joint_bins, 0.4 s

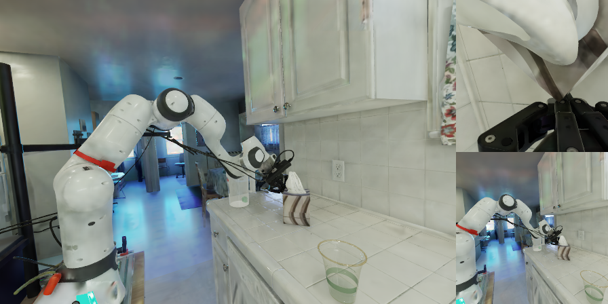R joints 20 37 -15 -99 -20 165 -44, 786 81 93, 53 -15 -83, -79 26 -55, 0. Camera 141 -602 388, 44 90 -7, 89 -44 -7

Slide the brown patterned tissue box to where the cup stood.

126 125 127 122 127 133 126 0
